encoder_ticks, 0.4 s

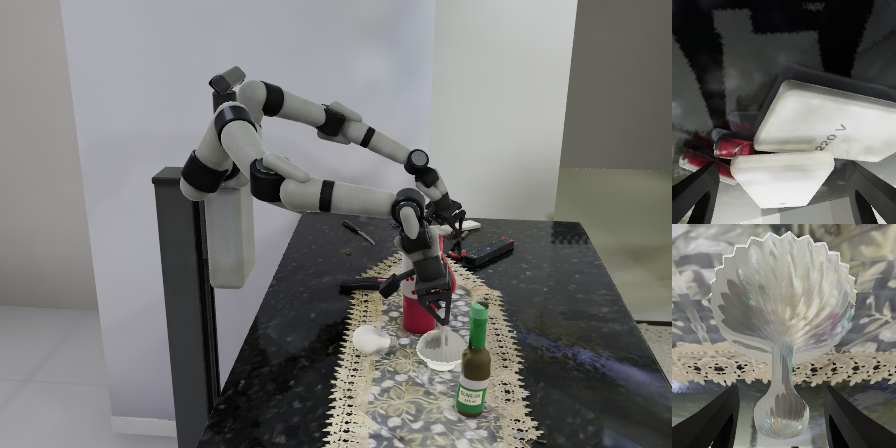R joints -58 52 -43 -64 -104 -65 -2, 525 -411 118, 33 -2 -94, 6 100 0, 45. L joints -64 35 -71 -48 -53 -21 -46, 581 376 25, 32 36 -87, -68 73 5, 69. Camera 438 -1755 800, -9 93 -34, 100 10 0
1383,2635,1562,1318,865,1306,2029,45,1325,2448,1244,1497,1448,1811,1525,69

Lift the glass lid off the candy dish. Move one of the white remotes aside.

1383,2635,1563,1318,864,1306,2030,12,1324,2448,1245,1497,1449,1812,1524,40
